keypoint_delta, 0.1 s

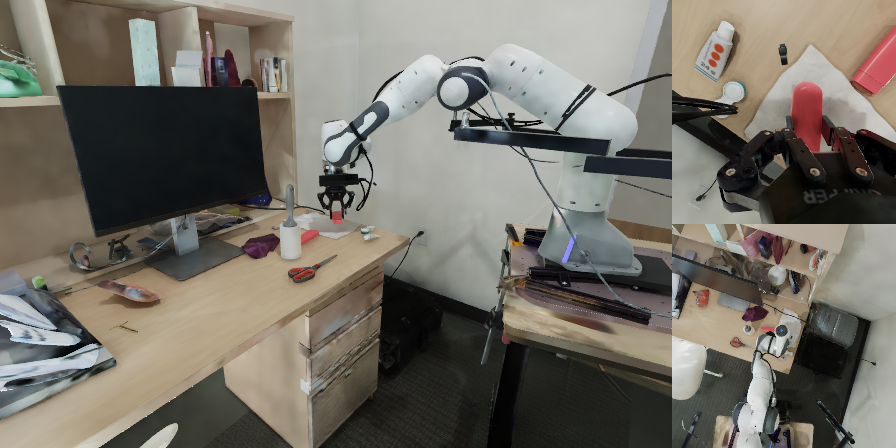R 4 461 1291, 4 100 3, -100 4 -5, 39. Camera 521, 0 36 93, 100 0 0

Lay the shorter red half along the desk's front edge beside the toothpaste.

R520490486451503503531498497
